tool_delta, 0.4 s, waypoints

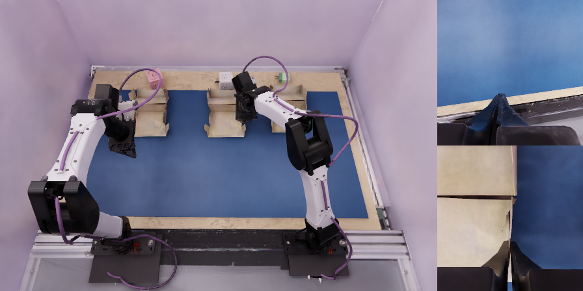R 96 920 630, -5 87 48, 100 6 0, 2. L -268 800 415, 17 97 20, 99 -17 -2, 0. Camera 959, 0 88 48, 100 0 0

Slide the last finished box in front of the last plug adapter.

R502499499500500500535 L500500500500500500500
